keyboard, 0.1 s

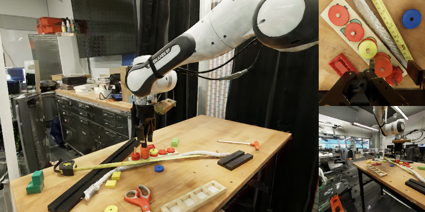R -60 322 728, 1 100 1, -35 1 -94, 50. Camera 407, -1 22 97, 100 3 0

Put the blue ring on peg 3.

> d4 s6 e4 x1
